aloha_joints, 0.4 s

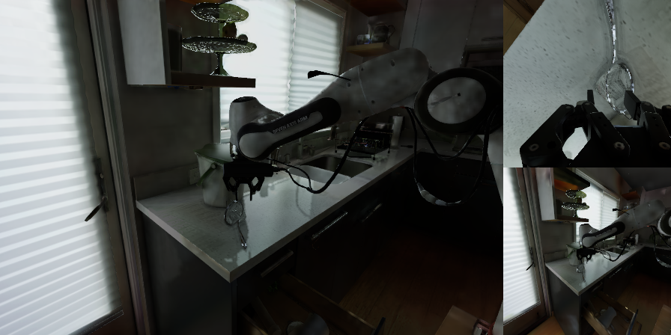R joints 8 23 9 -91 -17 122 59, 695 152 119, 18 -15 -97, 59 81 -2, 46. Camera 55 616 471, 76 -59 -29, -61 -79 2
[0.144, 0.404, 0.151, -1.589, -0.294, 2.124, 1.032, 0.52]

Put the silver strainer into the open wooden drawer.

[0.157, 0.429, 0.141, -1.547, -0.310, 2.092, 1.058, 0.52]
